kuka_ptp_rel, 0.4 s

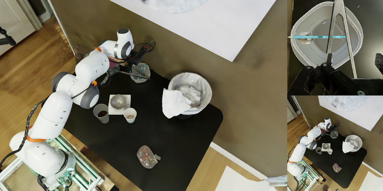R joints 5 57 8 -62 -19 118 -83, 770 100 175, 4 -16 -99, -98 -19 -1, 75. Camera 164 -451 1291, 38 28 -88, 63 -78 2

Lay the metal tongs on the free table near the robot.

PTP_REL {A1 -0.05, A2 2.82, A3 0.05, A4 3.29, A5 0.06, A6 -0.18, A7 -1.55}
GRIP(75.9)
